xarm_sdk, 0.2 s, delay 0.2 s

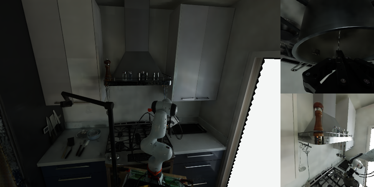R 536 34 140, 10 68 -73, -98 18 4, 3. Camera -803 -41 1051, 94 20 -29, 21 -98 1
arm.set_servo_cartesian([535.8, 34.3, 139.7, 176.8, 43.4, -102.7])
arm.set_gripper_position(32)

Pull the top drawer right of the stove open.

arm.set_servo_cartesian([541.5, 38.6, 138.5, 179.9, 44.3, -100.8])
arm.set_gripper_position(211)
